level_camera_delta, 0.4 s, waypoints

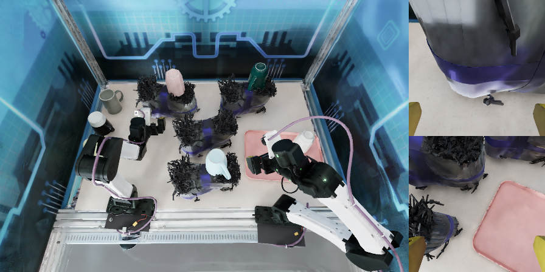R 207 715 344, -29 68 67, 91 -1 40, 92. L -251 878 606, 7 39 92, 100 -6 -5, 93. Camera 963, 0 86 50, 100 0 0

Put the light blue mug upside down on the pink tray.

R374454432499459493501 L500500500
